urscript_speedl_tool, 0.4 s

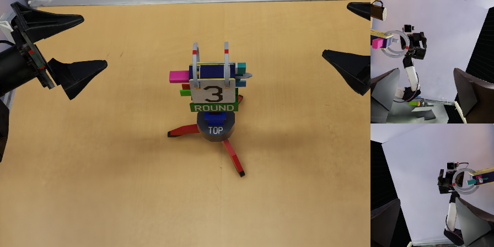R 178 513 383, -73 -2 69, -24 94 -23, 83. L -203 508 388, 84 2 53, -16 -95 29, 83. Camera 854, -9 90 43, 99 10 0

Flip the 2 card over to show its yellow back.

speedl(in_tool([0.002, 0.000, 0.000, 0.00, 0.01, 0.00]), a=5) # right
rq_move(1) # right
speedl(in_tool([0.002, -0.001, 0.000, 0.00, 0.00, 0.00]), a=5) # left
rq_move(3) # left
